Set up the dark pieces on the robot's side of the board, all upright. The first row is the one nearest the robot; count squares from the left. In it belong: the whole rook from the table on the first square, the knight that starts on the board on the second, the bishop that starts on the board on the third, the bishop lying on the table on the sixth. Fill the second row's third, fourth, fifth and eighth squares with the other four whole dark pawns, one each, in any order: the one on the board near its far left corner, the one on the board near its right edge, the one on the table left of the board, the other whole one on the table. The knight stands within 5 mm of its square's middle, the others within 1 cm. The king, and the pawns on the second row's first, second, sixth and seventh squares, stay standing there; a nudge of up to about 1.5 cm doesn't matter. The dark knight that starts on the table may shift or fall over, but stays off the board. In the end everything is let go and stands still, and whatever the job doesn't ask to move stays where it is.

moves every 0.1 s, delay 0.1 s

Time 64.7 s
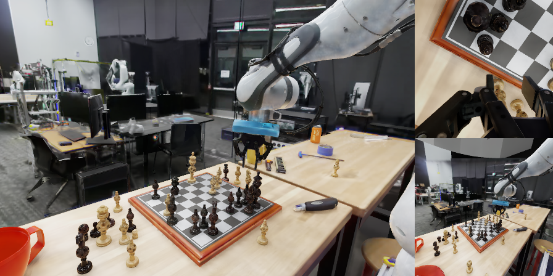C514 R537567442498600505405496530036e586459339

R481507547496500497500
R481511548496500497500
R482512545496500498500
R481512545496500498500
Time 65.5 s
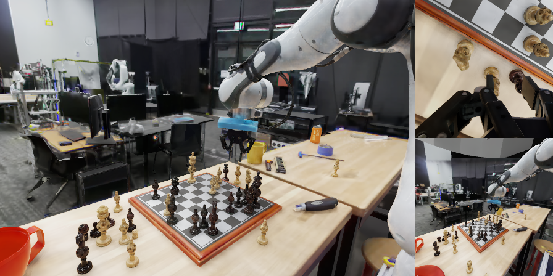C514 R528572466499600504405498530036e575467360

R486508525496500499500
R487508522496500499500
R489507519497500499500
R491507516497500499500
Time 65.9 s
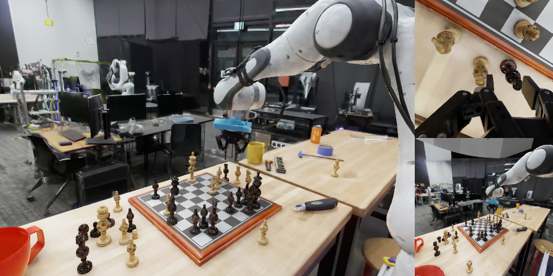C514 R525574473499600504405498530036e572472366

R492505512497500499500
R493505509496500499500
R493505507496500499500
R493505507497500499500
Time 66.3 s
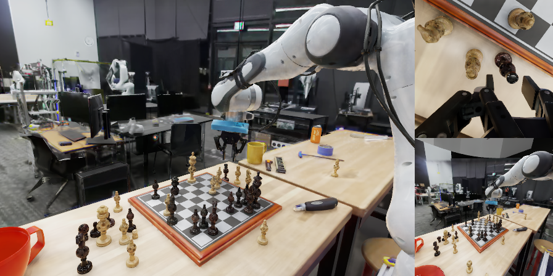C514 R524576477499600504405498530036e571474369

R494505506497500499500
R495506504497500499500
R496506502497500499500
R496504500497500499500
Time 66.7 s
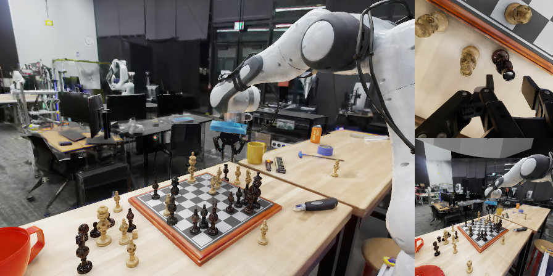C514 R523577479499600504405498530036e570476371

R497502499497500499500
R497501499497500499500
R497500499497500499500
R497500499497500499500
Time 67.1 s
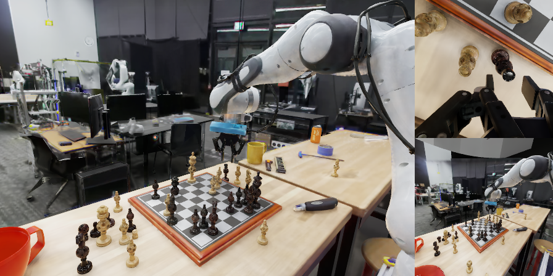C514 R523578479499600503405498530036e569477372

R497501499
hold
hold
hold
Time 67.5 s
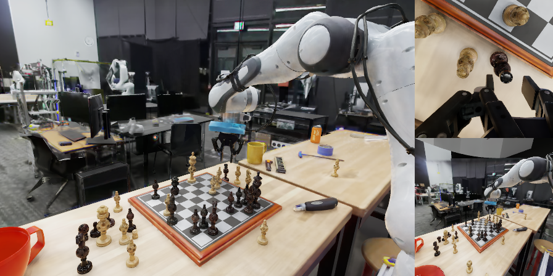C514 R522578479499600501405499530036e569477373

hold
hold
hold
hold
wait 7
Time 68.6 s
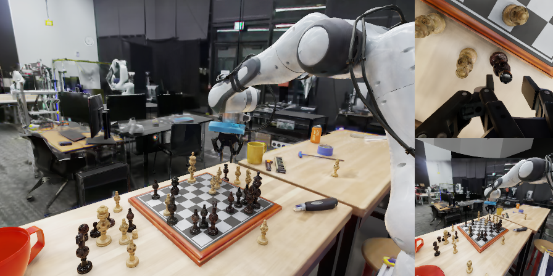C514 R522578479499600501405499530036e569478373

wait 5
R500503498
R499507497
R499513497
R499519497
R500520499
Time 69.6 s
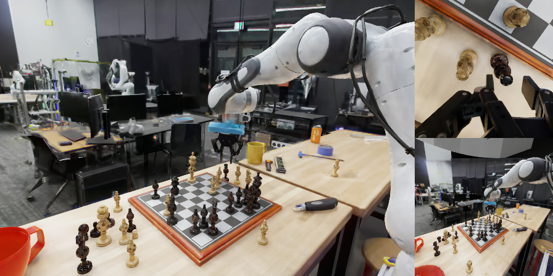C514 R522579478500600500405500530036e569478373

R499518502
R499514504
R498510505
R498507505
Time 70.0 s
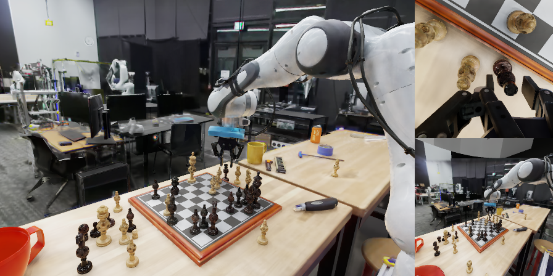C514 R522583477501600499405501530036e569478374

R498506505
R498506505
R498506505
R499505504502500501464
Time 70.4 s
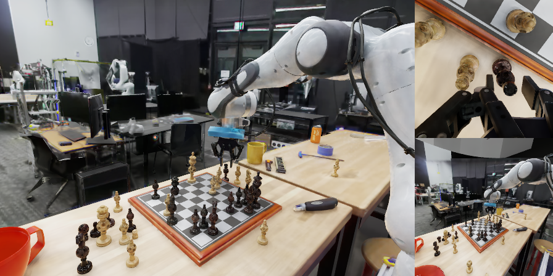C514 R522583477500600500405501530036e568479374

R500504502501500500464
R500502501500500500466
R500500501500500500476
R500500501500500500484
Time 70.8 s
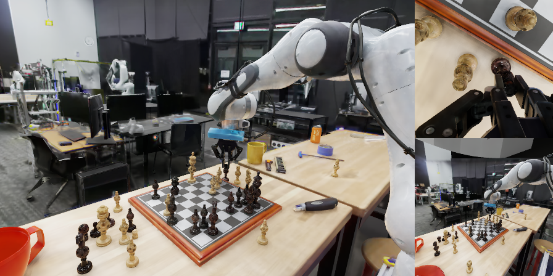C514 R522584478500600501405500530016e568479374

R500500501500500500484
R500500500500500500484
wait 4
R500496500
R500491500
R500479500
R500467500
R500449495
R500436489
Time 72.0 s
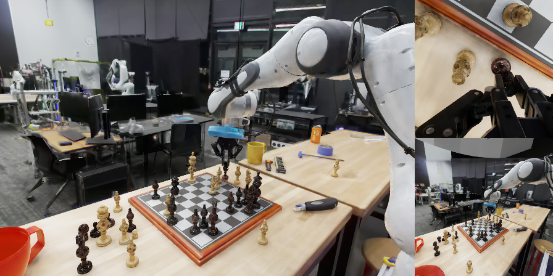C514 R521579479499600503405499530016e569477372

R498430474
R495429462
R493438447
R492446436
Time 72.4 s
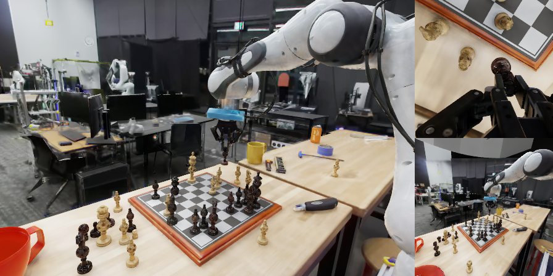C514 R519562475499600503405498530016e572472367

R494460433
R496470434
R498477437
R502485453
